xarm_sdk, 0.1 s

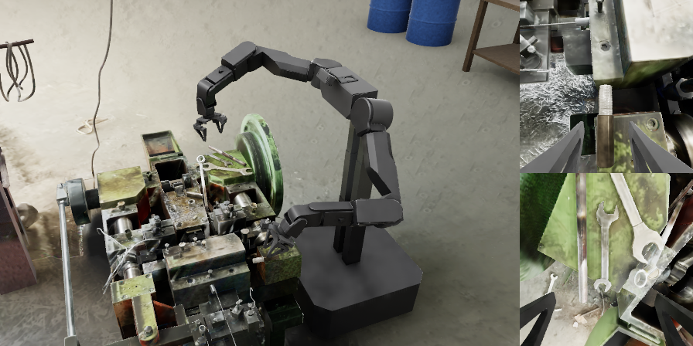R 504 -285 124, -8 15 -99, 86 52 0, 100. L 471 393 14, 62 -4 -78, -6 -100 1, 45. Camera 871 1506 1155, -26 -78 -56, -95 32 0
right.set_servo_cartesian([504.0, -285.3, 123.6, 179.8, -9.8, 121.1])
right.set_gripper_position(846)
left.set_servo_cartesian([470.6, 392.9, 13.5, 179.3, -38.4, -2.8])
left.set_gripper_position(384)

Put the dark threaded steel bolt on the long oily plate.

right.set_servo_cartesian([504.0, -285.6, 123.5, 179.9, -9.8, 121.0])
right.set_gripper_position(849)
left.set_servo_cartesian([470.2, 392.8, 10.4, 179.2, -38.2, -2.5])
left.set_gripper_position(388)
